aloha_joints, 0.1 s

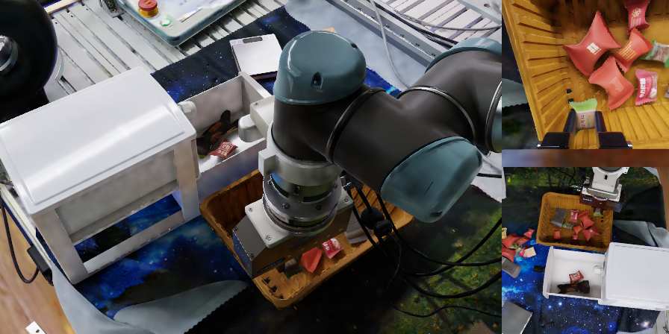R joints 5 -105 125 -111 -91 18, 341 144 64, 0 -1 -100, -22 -97 1, 20. Camera 123 411 724, 46 -40 -79, -65 -76 1
[0.091, -1.830, 2.189, -1.936, -1.584, 0.317, 0.19]

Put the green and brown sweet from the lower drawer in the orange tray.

[0.079, -1.786, 2.251, -2.041, -1.576, 0.295, 0.12]
